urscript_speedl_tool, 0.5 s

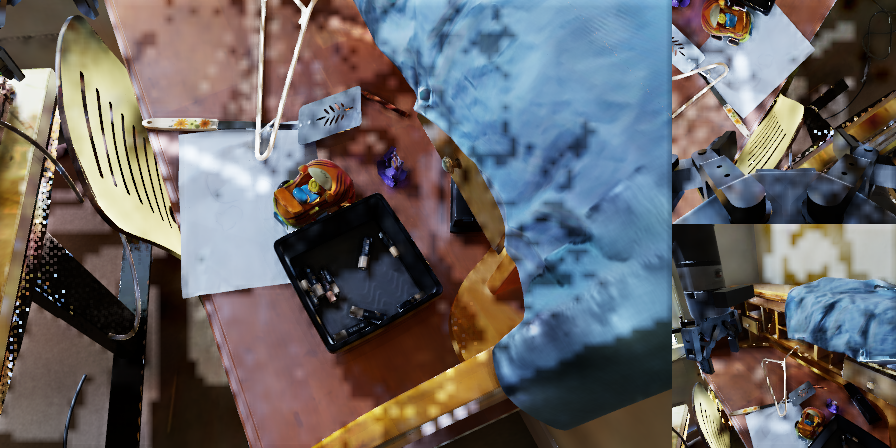R -262 362 377, 2 100 0, -55 2 -83, 85. Camera 704, 0 89 46, 100 0 0

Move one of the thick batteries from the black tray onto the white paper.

speedl(in_tool([0.179, -0.008, 0.121, 0.05, 0.02, -0.69]), a=5)
rq_move(0)
